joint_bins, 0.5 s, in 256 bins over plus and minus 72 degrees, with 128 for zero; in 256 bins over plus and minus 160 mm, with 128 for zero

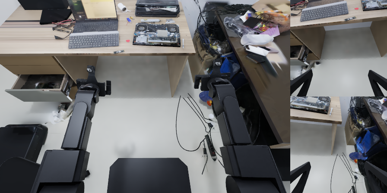R joints -7 9 0 -87 0 -1 35, 614 -278 157, 85 -11 -51, -3 -99 15, 99. L joints 5 -8 -1 86 0 1 -34, 600 262 132, 83 9 -55, 1 -99 -14, 99. Torso joints 13. Base. Camera 218 27 655, 50 0 -87, 0 -100 0

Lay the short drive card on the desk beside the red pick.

128 128 128 128 128 128 128 253 128 128 128 128 128 128 128 255 128 146 120 128
